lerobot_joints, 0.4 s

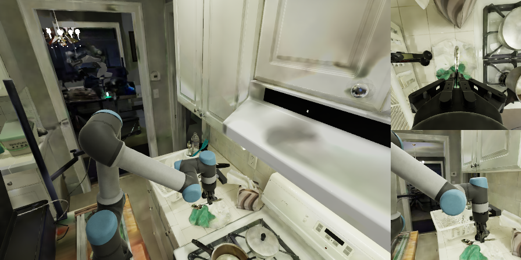R joints -217 -83 119 -130 -89 -14, 476 -179 120, 7 -3 -100, -38 -92 0, 7. Camera -112 -642 917, 64 62 -45, 70 -72 0
{"j1.pos": -216.5, "j2.pos": -82.9, "j3.pos": 118.9, "j4.pos": -130.5, "j5.pos": -88.9, "j6.pos": -14.1, "grip.pos": 9}

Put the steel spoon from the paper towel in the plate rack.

{"j1.pos": -206.5, "j2.pos": -97.7, "j3.pos": 126.0, "j4.pos": -123.6, "j5.pos": -91.5, "j6.pos": 17.6, "grip.pos": 0}
